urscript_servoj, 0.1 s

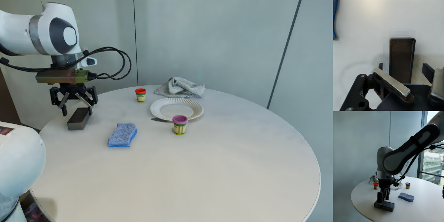R joints 26 -18 -2 -149 -2 130 -4, 369 166 31, -2 -1 -100, -50 87 0, 84. Camera -62 -350 346, 84 33 -44, 38 -92 3
servoj([0.4529, -0.3198, -0.0291, -2.6082, -0.0417, 2.2681, -0.0770])
rq_move(11)

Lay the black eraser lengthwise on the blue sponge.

servoj([0.4479, -0.2983, -0.0320, -2.6254, -0.0499, 2.3236, -0.0779])
rq_move(130)
